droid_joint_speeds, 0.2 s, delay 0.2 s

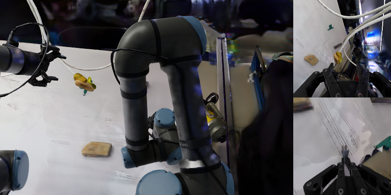R joints -63 -129 -149 28 85 -37, 426 -259 25, 36 9 -93, 84 -47 28, 14. L joints -81 -42 -146 -31 63 -63, 360 104 457, 77 -32 -55, 45 -33 83, 79. Camera -376 -336 941, 78 13 -61, 17 -99 0

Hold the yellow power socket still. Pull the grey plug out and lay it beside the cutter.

[0.00, 0.00, 0.00, 0.00, 0.00, 0.00, 0.96, 0.00, 0.00, 0.00, 0.00, 0.00, 0.00, 0.09]
